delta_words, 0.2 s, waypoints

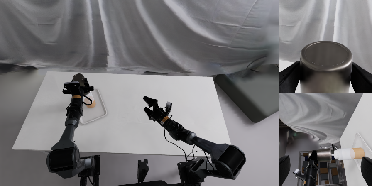R 48 764 420, -66 11 74, 6 99 -9, 98. L -337 740 556, -16 17 97, 99 0 16, 68. Camera 1033, 1 84 54, 100 -1 0

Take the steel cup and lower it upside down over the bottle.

R right 0 open 1 L down 11 near 1 tipaway 1 close 41
